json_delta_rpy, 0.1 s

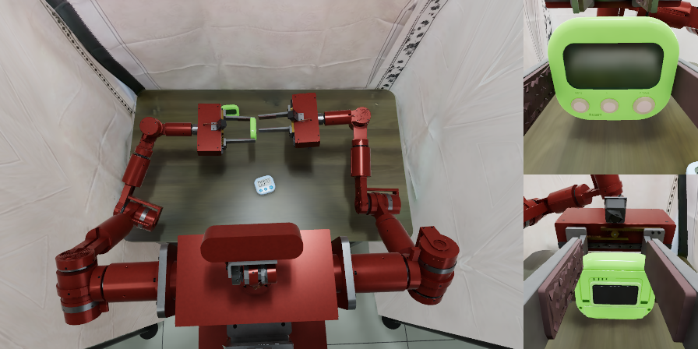R 459 -31 230, 0 100 -10, 100 0 0, 37. L 461 7 186, 0 -100 -9, -100 0 0, 68. Camera -16 -18 1202, 30 0 -95, -4 -100 -1

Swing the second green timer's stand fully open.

{"right": {"position": {"x": 1.2, "y": 4.1, "z": -2.5}, "rotation": {"roll": 0.1, "pitch": 0.0, "yaw": -0.3}}, "left": {"grip": 0.58}}
